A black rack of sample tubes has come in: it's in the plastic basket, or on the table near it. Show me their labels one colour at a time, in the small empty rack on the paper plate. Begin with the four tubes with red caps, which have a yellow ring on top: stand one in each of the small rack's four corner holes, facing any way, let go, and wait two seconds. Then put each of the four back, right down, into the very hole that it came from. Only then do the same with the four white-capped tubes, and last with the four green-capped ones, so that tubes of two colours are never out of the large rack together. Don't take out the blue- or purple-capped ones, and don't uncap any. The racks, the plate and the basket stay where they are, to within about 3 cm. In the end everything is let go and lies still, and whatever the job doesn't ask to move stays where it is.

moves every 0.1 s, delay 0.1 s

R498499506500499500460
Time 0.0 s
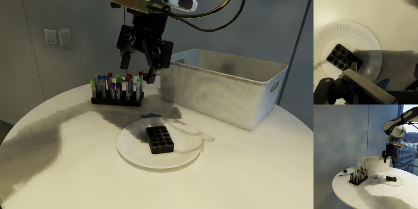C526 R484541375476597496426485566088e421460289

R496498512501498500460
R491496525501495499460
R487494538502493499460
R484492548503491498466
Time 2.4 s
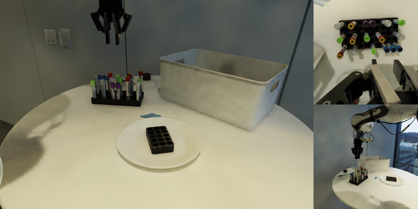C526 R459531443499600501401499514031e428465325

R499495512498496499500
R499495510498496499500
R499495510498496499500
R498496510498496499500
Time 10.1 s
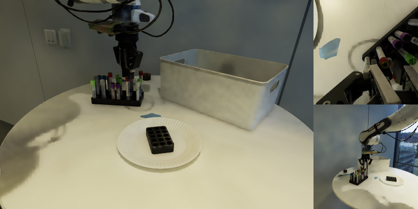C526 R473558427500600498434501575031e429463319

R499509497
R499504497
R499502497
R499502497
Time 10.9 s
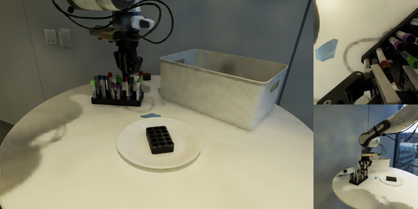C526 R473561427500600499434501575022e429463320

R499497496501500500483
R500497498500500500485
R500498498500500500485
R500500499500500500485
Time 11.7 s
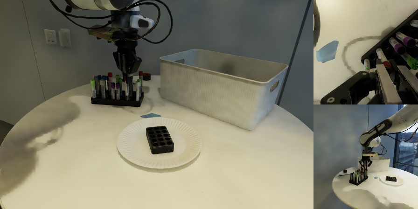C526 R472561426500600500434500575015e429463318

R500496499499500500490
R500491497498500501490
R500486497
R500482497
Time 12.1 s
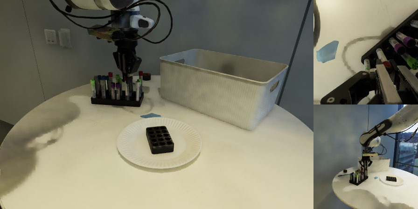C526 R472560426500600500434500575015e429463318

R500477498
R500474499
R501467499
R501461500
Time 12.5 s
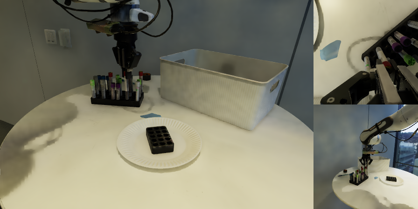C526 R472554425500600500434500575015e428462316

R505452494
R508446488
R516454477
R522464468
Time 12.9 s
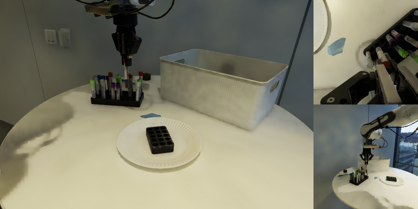C526 R473541423499600500434500575015e427461313

R526474461
R528486458
R528496456498499499490
R527502454
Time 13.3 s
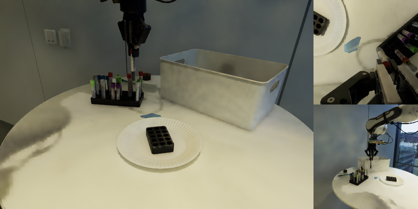C526 R481535413498600501434498575015e426460306

R520503464
R520504464
R522505463499499497490
R526507459500499497490
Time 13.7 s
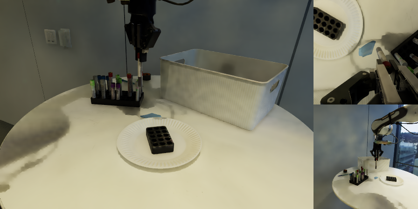C526 R486536403498600500434499575015e425460301

R523506467500499497490
R523507466500499497490
R524508465500499497490
R527511462500499497490
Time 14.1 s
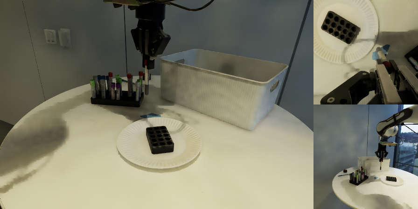C526 R492538393497600500434498575015e424460296

R523508469500499497490
R521512472500499497490
R518513477499499497490
R517515479499499496490
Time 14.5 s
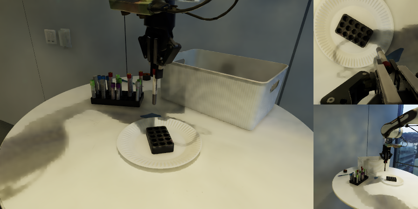C526 R498542383497600501434498575015e423460292

R516514481499499497490
R514511484499499497490
R512510488499499497490
R510508492499499496490
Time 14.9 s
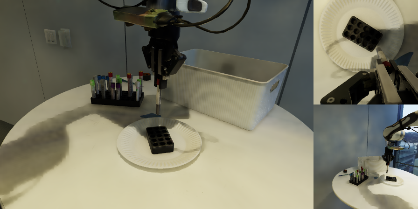C526 R500547379497600500433498574015e423460290

R509508495499499496490
R508507496499499497490
R508507496499499497490
R509507496499500497490
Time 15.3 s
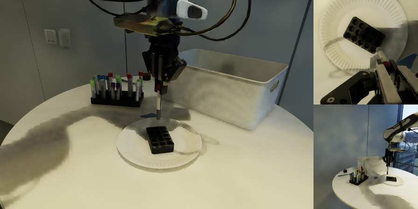C526 R500550378497600500433498574016e423460290

R509504497499500497490
R509502497499500497490
R510499498499500497490
R510498498499500497490
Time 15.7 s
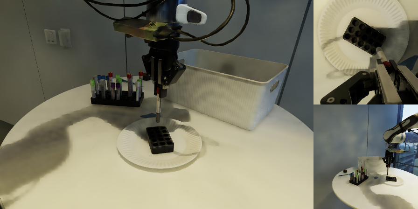C526 R500552378497600501433498574016e423460290

R510498498499500497490
R510498498499500497490
R508498498
R506498499
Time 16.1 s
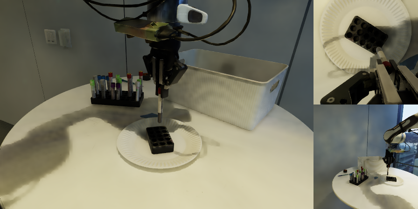C526 R501552378499600500433499574016e423460290

R504499500
R502499501
R501499501
hold
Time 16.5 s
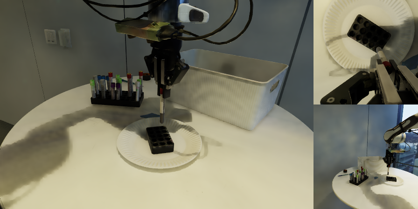C526 R502551378500600500433500574016e423460290

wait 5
R501503501
R501506502
R502508502
R502510502
R502512502
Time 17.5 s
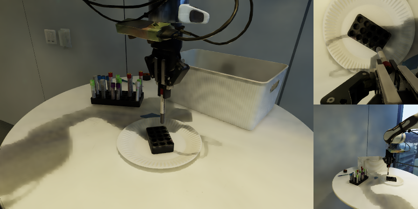C526 R502552378500600500433500574016e423460291

R502512502
R501510501
R499507501
R499505500
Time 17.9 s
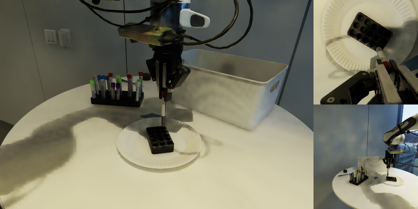C526 R503555378500600499433501574016e424460292

R498504500
R498504500
R498504500
R498503500
R498502499
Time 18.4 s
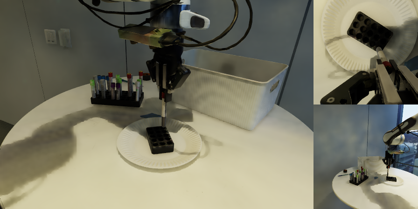C526 R503555378500600499433501574016e424460293

R498504499
R498506500
R498506500
R499507500
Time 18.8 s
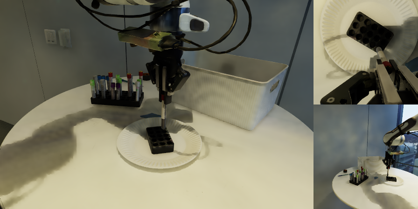C526 R503557378500600499433501574016e424460292

R499507500
R499507500
R500506501
R500506501
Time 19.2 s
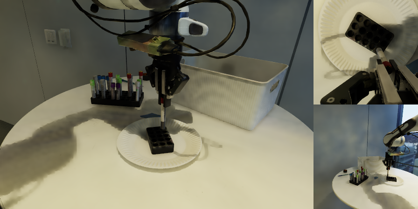C526 R503559378500600500433500574016e424460293

R500504501
R500503501
hold
hold
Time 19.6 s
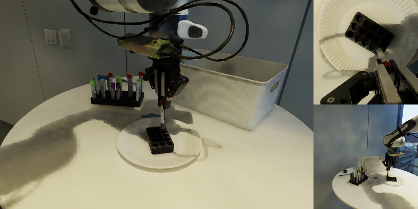C526 R503560378500600500433500574016e424460293

hold
hold
hold
hold
hold
hold
hold
R501499501
R501499501
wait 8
R499499500500499500515
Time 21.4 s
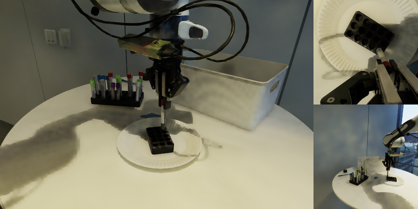C526 R503560378500600500433500574016e425460293

R499499500500499500515
R499499500500499500515
R499499500500499500507
hold
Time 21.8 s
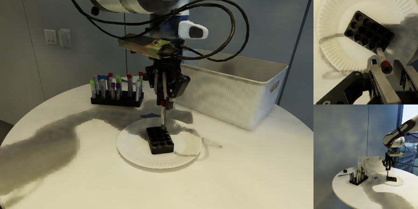C526 R503560378500600500433500574031e425460293

hold
hold
hold
hold
hold
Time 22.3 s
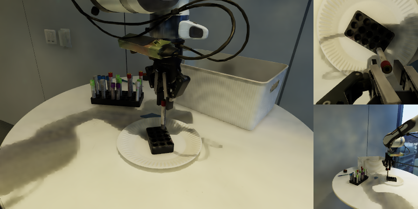C526 R503560378500600500433500574031e425460293

hold
R498494499
R497488498499500501500
R497481498
R497474498
R492471506
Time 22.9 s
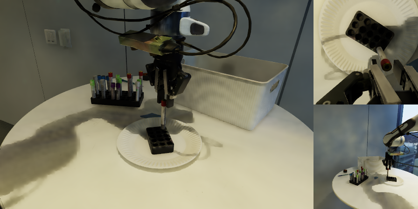C526 R503557378500600499433500574031e425460293

R488470513
R481475525500499500500
R478480534
R478486535499500500500
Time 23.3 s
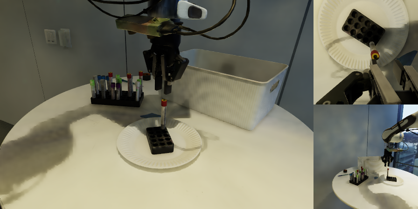C526 R500548384500600501430499572031e424460293

R478491537
R480495540498501501500
R481498541498501501500
R481499544498500500500
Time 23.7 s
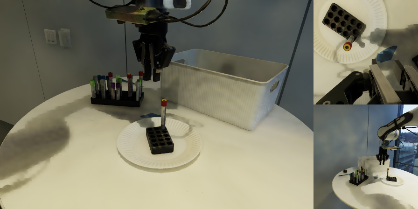C526 R493545394500600501429499570031e424460296

R481501545
R481501545498501500500
R481501545498501500500
R481501545498501500500
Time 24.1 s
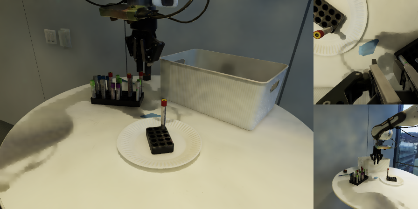C526 R487545407500600502427499568031e426460303

R482501545498501500500
R481503545498501500500
R481504545498501501500
R482505543498501501500
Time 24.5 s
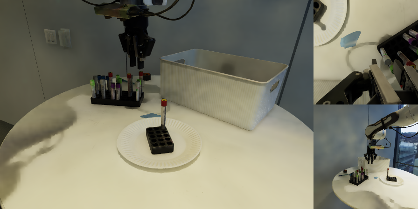C526 R481545420501600502425499566031e428461311

R488504532
R490507527498502500500
R492508522498502500500
R492509520498503500500
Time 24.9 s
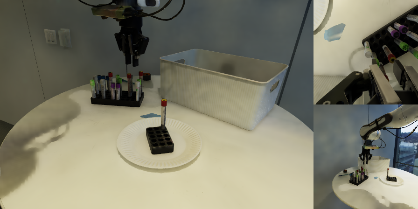C526 R476546430500600502423499564031e429463319

R492509518498503500500
R494508515498503500500
R496509510498503500500
R498510506499503500500
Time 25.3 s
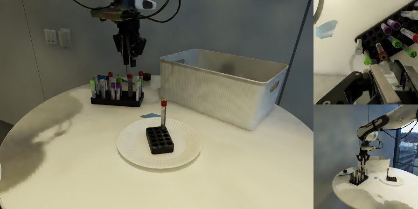C526 R474548434500600501423500564031e430464323

R499511503499503500500
R500512503499503500500
R499513503500503500500
R499512503500503500500
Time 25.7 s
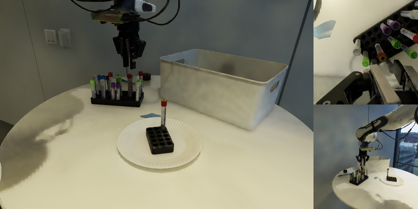C526 R474550435500600499423500564031e430465324

R500509503500503500500
R500507503501503500500
R500506503501503499500
R500505503501503499500
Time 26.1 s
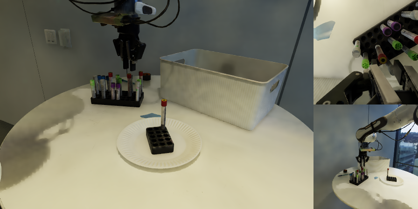C526 R473552435500600499423500564031e430465325

R500505503501503499500
R500505502
R500504501
R500503500
